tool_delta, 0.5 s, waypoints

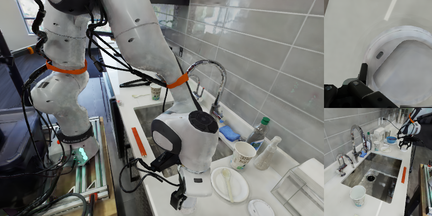R 115 564 278, 2 100 -2, 71 0 70, 78. Camera 628, 3 56 83, 100 -6 0

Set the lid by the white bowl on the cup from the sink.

R675625460500503450477
